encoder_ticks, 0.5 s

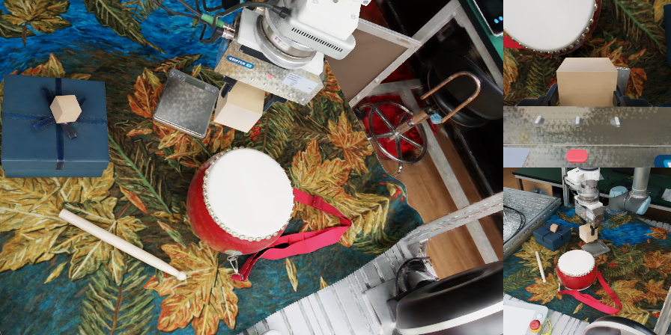R joints -11 -87 91 -94 -90 21, 520 9 199, 1 0 -100, -53 -85 0, 59. Camera 800 -370 761, -25 51 -83, 38 84 40
1918,1055,3081,982,1025,2287,59

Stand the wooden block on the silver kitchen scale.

1881,938,3393,791,1024,2302,19
